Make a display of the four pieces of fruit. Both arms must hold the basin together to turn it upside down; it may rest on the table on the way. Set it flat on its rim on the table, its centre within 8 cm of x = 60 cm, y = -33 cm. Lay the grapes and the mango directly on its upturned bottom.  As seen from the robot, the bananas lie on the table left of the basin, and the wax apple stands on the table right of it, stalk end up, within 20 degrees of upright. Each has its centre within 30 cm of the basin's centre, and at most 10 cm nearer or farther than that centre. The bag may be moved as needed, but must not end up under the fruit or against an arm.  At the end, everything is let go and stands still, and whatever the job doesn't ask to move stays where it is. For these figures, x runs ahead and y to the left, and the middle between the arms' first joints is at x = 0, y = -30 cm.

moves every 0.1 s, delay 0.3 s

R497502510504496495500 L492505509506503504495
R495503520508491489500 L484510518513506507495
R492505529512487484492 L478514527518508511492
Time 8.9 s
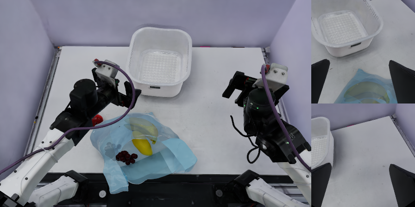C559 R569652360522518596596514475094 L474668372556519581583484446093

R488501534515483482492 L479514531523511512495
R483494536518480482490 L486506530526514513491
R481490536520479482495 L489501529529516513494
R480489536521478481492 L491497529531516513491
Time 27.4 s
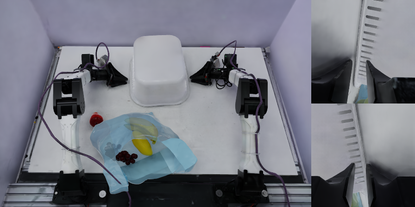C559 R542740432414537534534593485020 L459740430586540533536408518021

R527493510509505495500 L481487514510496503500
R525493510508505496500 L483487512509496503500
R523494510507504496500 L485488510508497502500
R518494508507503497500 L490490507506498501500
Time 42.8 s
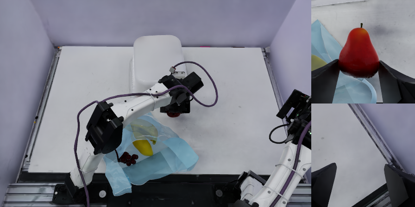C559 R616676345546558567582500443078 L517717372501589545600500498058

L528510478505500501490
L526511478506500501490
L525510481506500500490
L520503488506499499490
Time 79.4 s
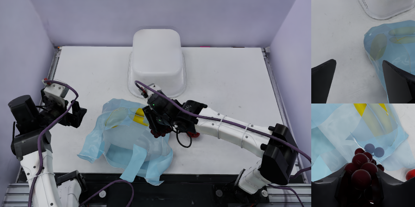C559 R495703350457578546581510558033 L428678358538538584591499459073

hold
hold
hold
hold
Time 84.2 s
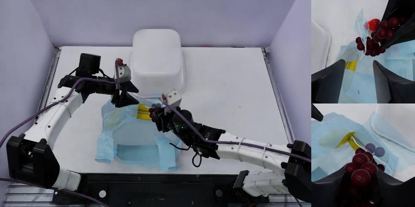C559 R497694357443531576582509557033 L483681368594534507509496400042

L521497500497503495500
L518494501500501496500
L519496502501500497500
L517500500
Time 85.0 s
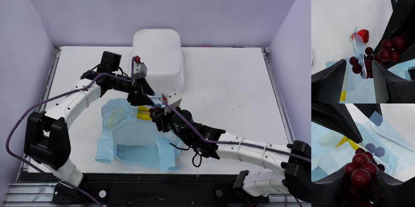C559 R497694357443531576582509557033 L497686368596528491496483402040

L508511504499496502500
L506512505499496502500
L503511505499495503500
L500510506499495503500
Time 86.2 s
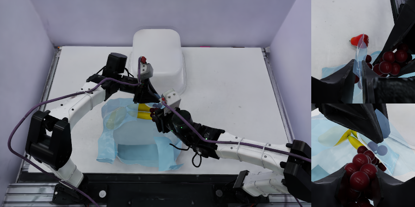C559 R497695357444533576582508557033 L502687368596527492497481402008

R499493501502500503490 L498504502
R499492501502500503490 L498503501
R499492501502500503490 L498503501
R499493501502500503490 L498503501
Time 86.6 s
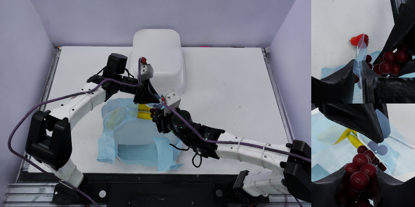C559 R498696357444534576582508557033 L502688368596527492497481402007

R499493501502500503490 L498503501
R499493501502500503490 L498503501
R499493501501500503490 L498503501
R499493501501500503490 L498503501
R498493501 L499503501
R499496500 L499503501
R501500499 L498503501
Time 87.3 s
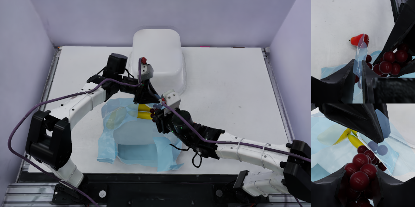C559 R498696357444533576582508557033 L502688368596527492497481402007

R502503499 L498503501
R504506499 L498503501
R505509500 L498503502
R505509500 L498502502
R507512500 L498501502
R508515499 L498502503
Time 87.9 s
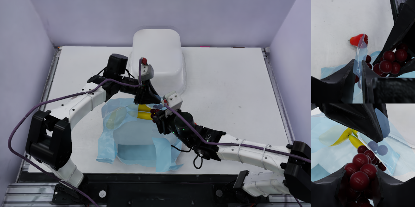C559 R498696356442531576581509558033 L502688368596527491497480402007

R509516499499501497490 L498501503
R510519498498501496490 L498501503
R512521498498501495490 L497501503
R512522498497502494490 L497501504
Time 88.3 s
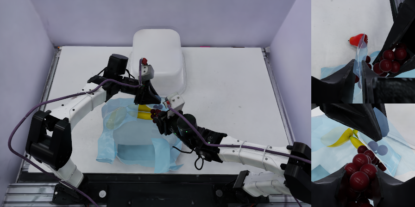C559 R499697356441528576580511559033 L502688367596527491496480402007

R513524497497502493490 L496501504
R513526496497502493490 L496500505
R514527495497502492490 L496500506
R514528494496502492490 L495500506
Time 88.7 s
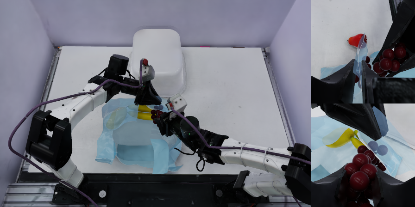C559 R499697355439525575579512560033 L503688367596527490496480402007

R514529493496503491490 L494500507
R515530492495503490490 L494500508501497501494
R514530493495503490490 L494500508501497501494
R514530495495504489490 L494500510502497501494
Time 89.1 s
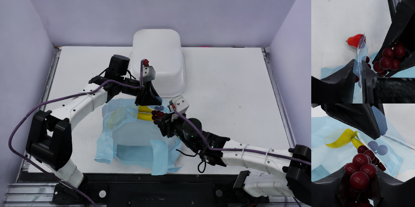C559 R500697354438522575579514560033 L503688366596527489495480402007

R513531497495504489490 L494500511503496501494
R512531498495504489490 L494500511503496501494
R513531498495504489490 L494500511503496501494
R512531498494504489490 L494500512503496501494
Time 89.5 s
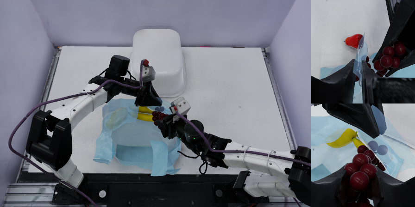C559 R501697353438521575578514561033 L503689365596527488494478403007

R512530498494504488490 L494499511503496501494
R512530498494504489490 L494499512503496501494
R512530498494504489490 L494499512503496501494
R512529498494503489490 L494499512503496501494
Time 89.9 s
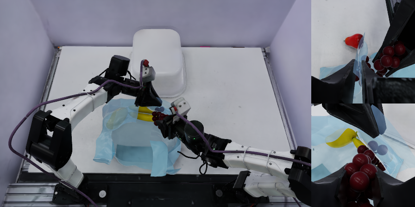C559 R501697353438521575578514561033 L503689365595527488494478403007

R511529498494503489490 L494499511503496501494
R510528498495502489490 L494498511502496501494
R508527497495501490490 L495497509502497500494
R506524496495499491490 L497495506
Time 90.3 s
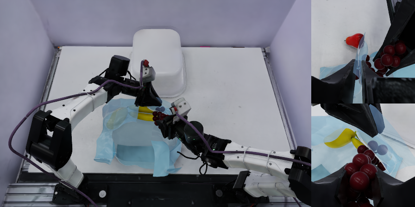C559 R501697353439522577580514559033 L503689366595528489495479402007

R506523496495499492490 L498495506
R506522496495499492490 L498494506
R506522496495499492490 L498494506
R506521496495499492490 L498494506
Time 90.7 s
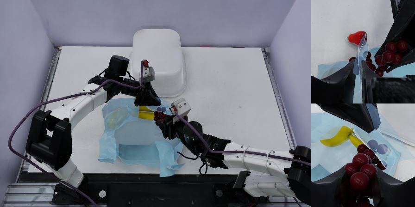C559 R502699354441523578581512558033 L502690367595530491497479402006

R506521496496499492490 L498494505
R507518498496499492490 L498493507
R508514499496499492490 L497492508
R509510500496499492490 L496490509
R510507501496499492490 L496489510
R510502503496499493490 L495486511503499498494
R509500504497500494490 L496485512504500497494
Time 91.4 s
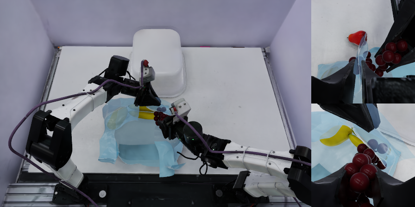C559 R502699353441524577581512558033 L502690367595530491497479402006

R509497505497500495490 L496485512503500497494
R509496505498500495490 L496486512503500498494
R510493505498499495490 L496485512503499498494
R510491506499499496490 L495484512504499498494
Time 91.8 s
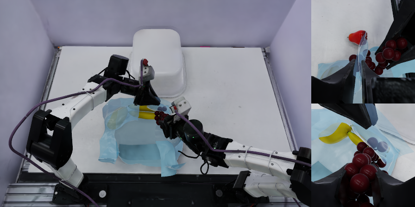C559 R503699354441527577581512558033 L501690367595530491497478402006

R510489506499499496490 L494485512503499498494
R508492505499500496490 L494487511503499498494
R511492506500500495490 L493487513503499498494
R514493507500500495490 L492488515503499499494
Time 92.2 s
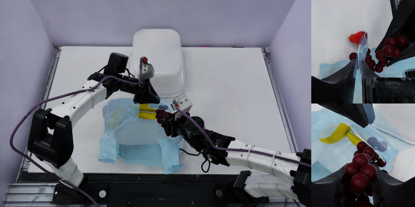C559 R505697355441528576581512558033 L501688368595529490497478402006

R514493508500500496490 L492487515503499499494
R516493509500501496490 L490486517504498499494
R517494509500501495490 L487487518504498499494
R518495509500502495490 L487488518504497500494
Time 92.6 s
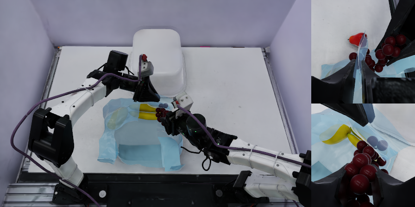C559 R505696355440528575580513559033 L501686369595529489496478403006

R520496510500503494490 L487488519504497500494
R522497510500503494490 L485488520504496500494
R521498510499503494490 L486489520504496500494
R515497503500500496490 L491488514504498499494
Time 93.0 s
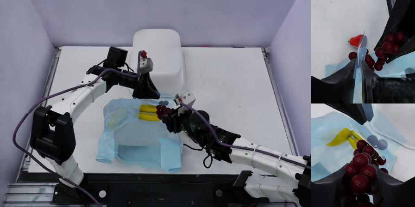C559 R506693356438527574578513561033 L501684370595528488494477403007

R507498496499497497490 L499486505503501498494
R500492496501495500490 L505486495500504497494
R500490496502495502490 L506487492499505496494
R500491497503495502490 L505487492498505496494
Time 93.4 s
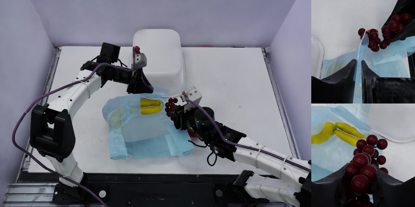C559 R514695360446533578584510554033 L495685378595532496502482402006

R499491497503495503490 L505488492498505496494
R499490496503494503490 L505487492498505495494
R499489496503494503490 L505487491498505495494
R498489496503494503490 L506487491497505495494
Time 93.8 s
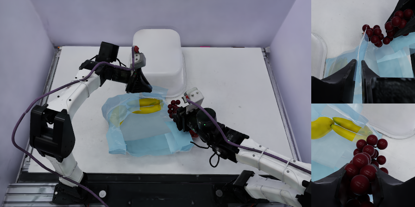C559 R516696359447534578584509553033 L494685378594533497503483401006

R496488497503494503490 L507487490497505495494
R492489497503493503490 L508486490497505495494
R491489498502493503490 L509486490497505495494
R491489498502493503490 L509485490497505494494
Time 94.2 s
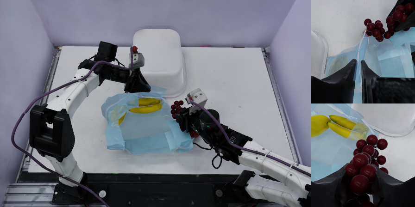C559 R519697358449534579585508552033 L492685379594533498503484401006

R490488498503493503490 L509485491497505494494
R491488498503494503490 L509486491497505494494
R491488499503495503490 L508487491497505495494
R493488500503497504490 L506492492497504496494
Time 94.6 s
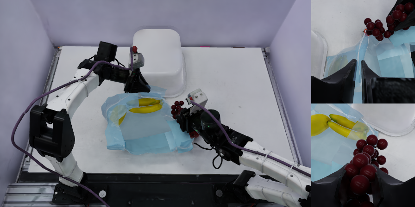C559 R519697358448534578585508553033 L492685378594533497503484401006

R495488501503498504490 L504497493497503498494
R497489502502499503490 L503500494497502499494
R498491502 L503501496
R499494503 L502501498
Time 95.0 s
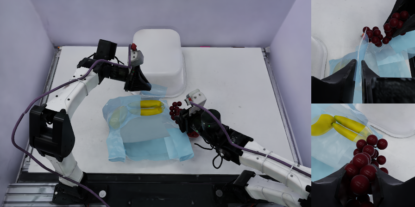C559 R518696357444534576582508557033 L493681378595529495500483401006

R499496502
R500498501
hold
hold
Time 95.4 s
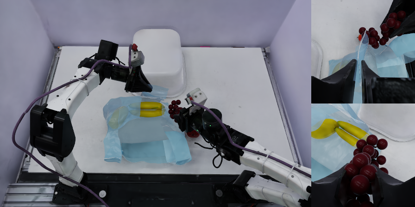C559 R517694357442531576581509558033 L494681376596528493498481402006

hold
R501502501
R501503501
R501503500
R500503500
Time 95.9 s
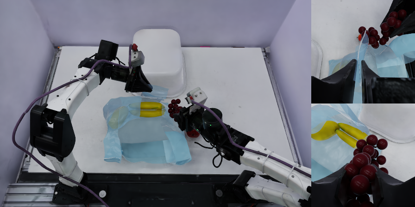C559 R517693358442530576581509558033 L494681376596528493498481402006

R500502500
R500502499
hold
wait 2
R513488498503502500490
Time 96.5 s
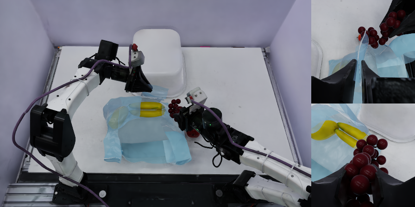C559 R517694358443531576581509558033 L494681376596528493498481402006

R525475496507503499490
R532465499510504499490
R534461504511505498490
R525472515509504496490
R517485524507504494490
R509494532506502493490
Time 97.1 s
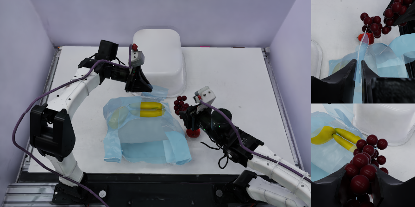C559 R523685358445523580583507555033 L494681376596528493498481402006

R503494537506501494490
R499486540509500497490
R497477542512500499490
R495473542514499501490
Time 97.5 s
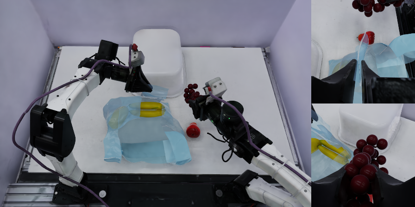C559 R531679365452520585587500549033 L494681376596528493498481402006

R494472543515500501490
R491475543514499501490
R490478543513499501490
R488480544512499501490
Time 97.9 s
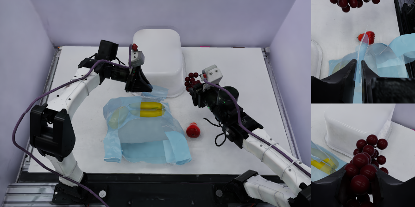C559 R531679379456519588589495546033 L494681376596528493498481402006

R488482544512500501490
R486484544511500501490
R486485543511500501490
R487485543511500501490
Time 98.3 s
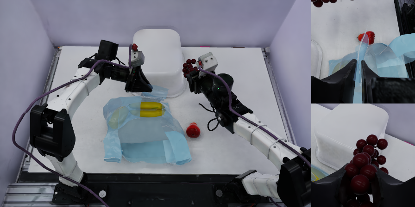C559 R529677393457514589589491544033 L494681376596528493498481402006

R487485543511500501490
R487486543511501500490
R487487543510501500490
R487489542510501500490
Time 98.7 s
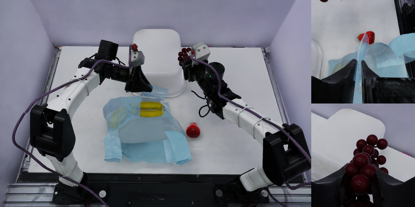C559 R525677407459509591590488542033 L494681376596529493498481402006

R488490543510501500490
R488493542509501500490
R487494542508501500490
R486496540506501500490
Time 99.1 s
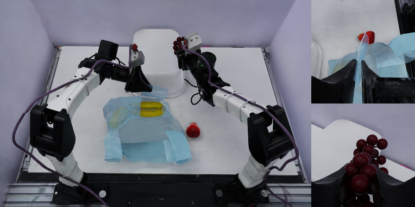C559 R521676421460504591590485541033 L494681376596529493498481402006

R485498540505501500490
R486500537504501500490
R487503532
R490507525
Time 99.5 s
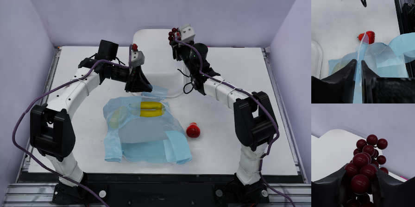C559 R516677434460500592591483539033 L494681376596529493498481402006

R494506515
R495506512
R495506510
R495505511
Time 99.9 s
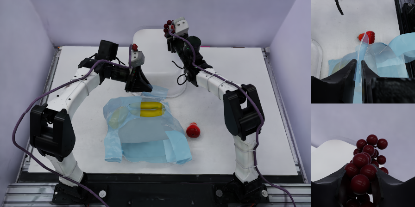C559 R511677445460496592591483538033 L494681376596529493498481402006

R496507510
R497509509
R497508509
R496507509
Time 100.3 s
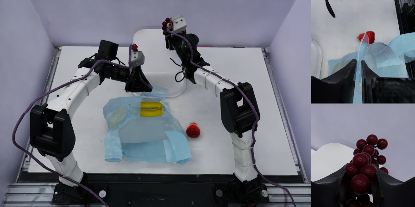C559 R510678448460495592591483538033 L494681376596529493498481402006

R497507508
R498507505
R500506503
R500505501
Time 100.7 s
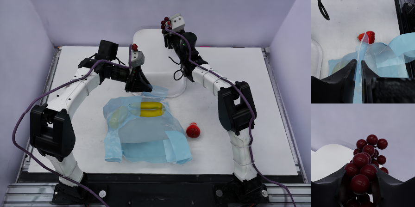C559 R509679451460496592591483538033 L494681376596529493498481402006

R500503501
R500503501
R501504501
R501504501
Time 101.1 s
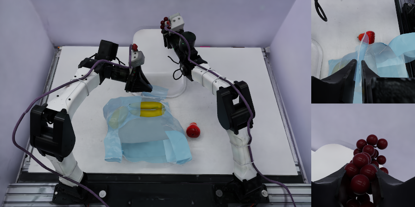C559 R508679452460496592591483538033 L494681377596529493498481402006

R501504500
R500502500
hold
hold
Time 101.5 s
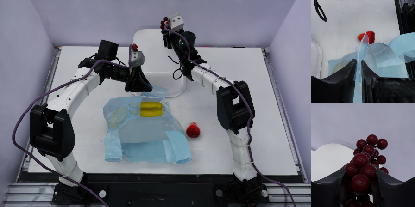C559 R508680452460497592591482538033 L494681377596529493498481402006

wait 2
R496511501
R493521502
R491530504
R488533503
R489526500
R490516497503499502490
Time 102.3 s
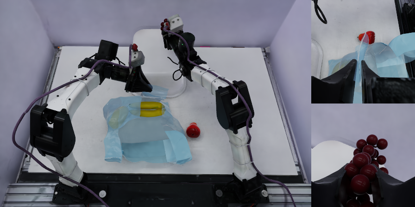C559 R508684453461499592591482538033 L494681377596529493498481402006

R491505495504498502490
R493503495502498502490
R493503495
R493503495
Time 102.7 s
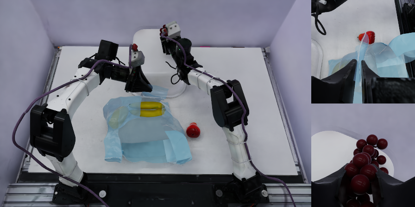C559 R507692455462499592591482537033 L494681377596529493498481402006

R494503494501498501520
R494503494501498501520
R494503494501499501519
R495503494
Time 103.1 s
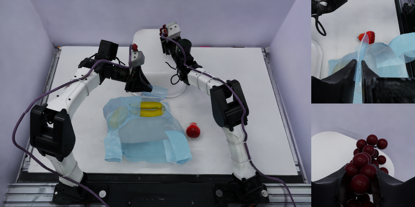C559 R507692455462499592591482537033 L494681377596529493498481402006

R502498487
R508493479
R515479471
R517468466
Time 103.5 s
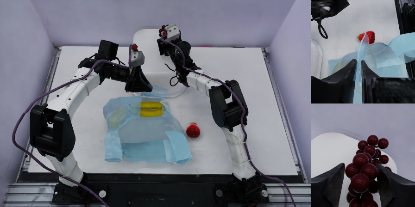C559 R506693453461496592591482538052 L494681377596529493498481402006

R518455465
R518445464
R520453463497495500500
R523467462494490499500
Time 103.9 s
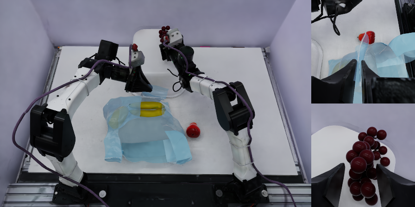C559 R509691445461498592590482538052 L494681377596529493498481402006

R525483463490485498500
R527495464487482497500
R527499464485481497500
R523499460485479498500
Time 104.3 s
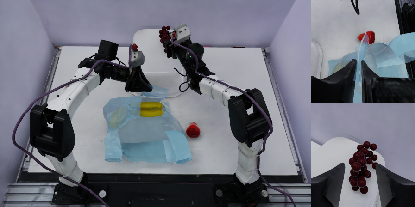C559 R513675434457494590589481542052 L494681377596529493498481402006

R518499456485478498500
R516500453485477499500
R514504451484476498495
R513508449483476498495
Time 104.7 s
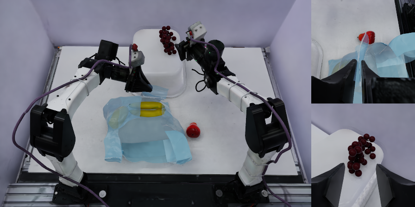C559 R522671426444501583581483555052 L494681377596529493498481402006

R510512446482475498494
R508515444482474498500
R507517442482473497500
R507518441482473497500
